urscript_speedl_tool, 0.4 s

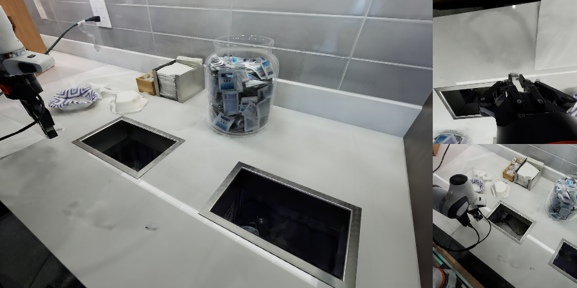R -470 330 491, 2 100 1, -78 1 62, 26. Camera 381, -1 61 79, 100 1 0

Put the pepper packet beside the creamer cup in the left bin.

speedl(in_tool([-0.085, -0.070, -0.009, 0.00, 0.00, -0.32]), a=5)
rq_move(255)
